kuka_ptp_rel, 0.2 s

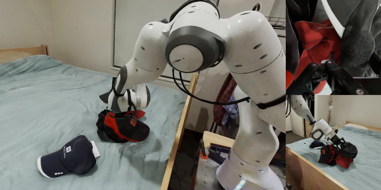R joints 36 48 -42 -124 57 193 102, 626 -230 145, 46 -57 -68, 33 -60 73, 60. Camera 197 531 565, 35 -84 -41, -90 -42 9

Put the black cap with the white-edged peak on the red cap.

PTP_REL {A1 0.23, A2 0.10, A3 -0.21, A4 0.07, A5 0.19, A6 -0.19, A7 -0.02}
GRIP(20.1)
